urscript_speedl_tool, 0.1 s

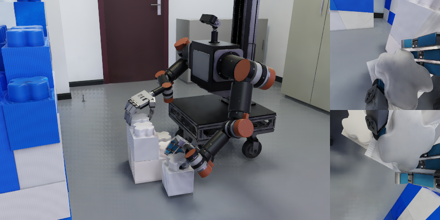R -157 715 1784, -4 95 31, 99 -1 14, 66, tips -99 -44 147, -137 -164 143, -100 -170 142, -35 -120 111. L 72 850 1457, -55 82 -14, -46 -16 87, 82, tips -101 48 144, -128 161 144, -99 175 142, -51 155 133. Camera 1041, 0 34 94, 100 0 0

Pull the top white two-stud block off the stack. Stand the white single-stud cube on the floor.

speedl(in_tool([0.000, 0.000, 0.000, 0.00, 0.00, 0.00]), a=5) # right
rq_move(154) # right
set_thumb([0.000, 0.000, 0.000]) # right
set_index([0.000, 0.000, 0.000]) # right
set_middle([0.000, 0.000, 0.000]) # right
set_ring([0.000, 0.000, 0.000]) # right
speedl(in_tool([-0.015, -0.005, 0.018, 0.00, 0.00, 0.00]), a=5) # left
rq_move(115) # left
set_thumb([0.000, 0.000, 0.000]) # left
set_index([0.000, 0.000, 0.000]) # left
set_middle([0.000, 0.000, 0.000]) # left
set_ring([0.000, 0.000, 0.000]) # left
